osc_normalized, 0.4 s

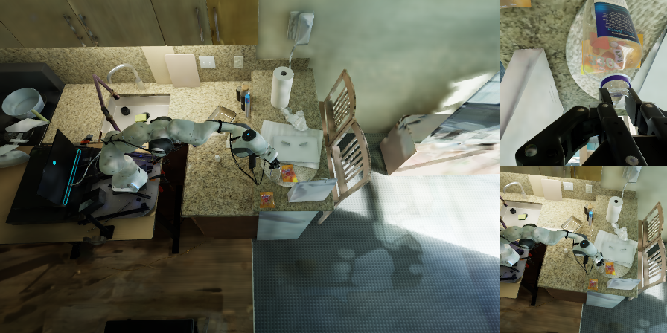R 878 -152 297, 47 -9 -88, 19 98 0, 21. Camera 601 -813 1644, 8 45 -89, 99 -17 0

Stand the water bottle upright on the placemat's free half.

[0.000, 0.000, 0.004, 0.000, 0.000, 0.000, 1.00]
